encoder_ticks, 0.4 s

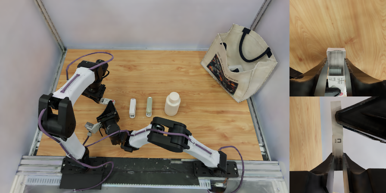R joints 77 140 80 59 49 -90, 276 198 114, 89 46 -2, 1 2 100, 15. L joints -14 97 78 -70 -20 -87, 302 260 123, 8 33 -94, 96 -26 -1, 27. Camera -174 10 970, 50 2 -86, 2 -100 -1
2920,3636,2955,2723,2610,1021,15,1894,3152,2933,1255,1819,1052,27

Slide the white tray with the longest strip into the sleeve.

2919,3634,2953,2726,2607,1023,12,1879,3144,2931,1253,1816,1037,25
